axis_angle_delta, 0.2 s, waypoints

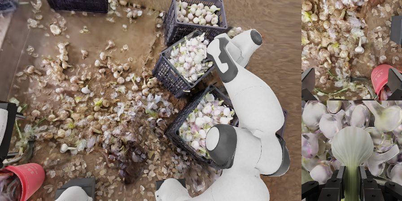R 745 -486 314, 22 13 -97, 44 -90 -2, 15. L 325 266 629, -3 2 -100, -100 1 3, 85. Camera 307 -27 1067, 24 -14 -96, -4 -99 14

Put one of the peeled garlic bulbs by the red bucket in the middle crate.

right position: 0.6 -0.1 -2.1; rotation: -0.15 0.77 -0.62 0.9; gripper: 0.0
left position: 0.0 0.0 0.0
